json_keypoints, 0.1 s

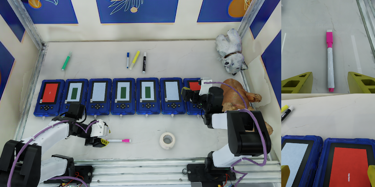R 381 -272 80, 88 22 -41, 17 -97 -15, 93. L 148 143 51, -3 -77 -64, -100 4 -1, 41. Camera -159 -6 970, 50 0 -87, -1 -100 -1
{"right": {"points": [275.4, -298.9, 129.8, 371.5, -217.2, 88.7, 391.1, -327.5, 71.4]}, "left": {"points": [152.0, 234.6, 128.1, 118.0, 143.9, 50.9, 179.0, 141.3, 51.3]}}

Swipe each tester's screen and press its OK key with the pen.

{"left": {"points": [156.3, 206.6, 128.0, 131.4, 114.4, 49.2, 191.6, 116.3, 51.1]}}
